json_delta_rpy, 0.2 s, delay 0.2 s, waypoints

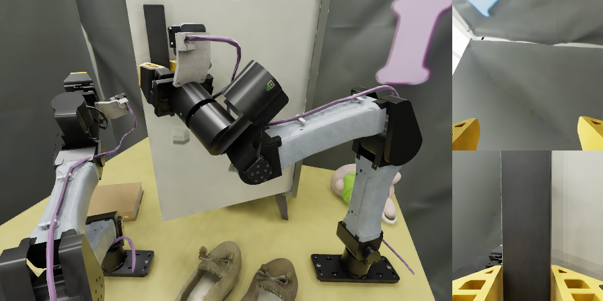R 10 127 499, 68 62 40, 67 -74 0, 29. L 215 387 412, 86 31 41, 39 13 -91, 70. Camera -407 3 561, 89 2 -46, 3 -100 0

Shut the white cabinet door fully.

{"right": {"position": {"x": 36.9, "y": 14.5, "z": 0.0}, "rotation": {"roll": -1.0, "pitch": -0.6, "yaw": -7.8}, "grip": 0.00}, "left": {"position": {"x": 0.7, "y": -0.5, "z": -0.5}, "rotation": {"roll": -0.1, "pitch": -0.1, "yaw": 0.0}}}
